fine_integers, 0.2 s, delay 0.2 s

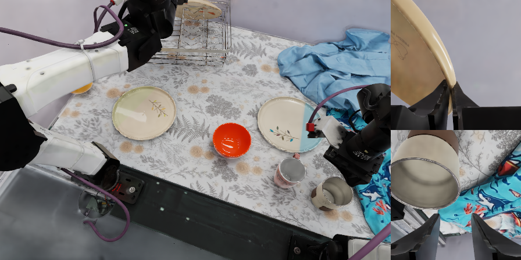R 191 -287 121, -3 1 -100, 94 -33 -4, 30. L 418 216 407, 96 27 10, -11 2 99, 3. Camera -124 1 697, 46 16 -87, 34 -94 0
19110,-28719,12066,-25417,-17949,326,2981,41837,21637,40659,9596,13371,14262,336

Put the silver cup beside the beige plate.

19109,-28718,12066,-25417,-17948,327,2934,44226,23737,31499,8833,12703,14423,0
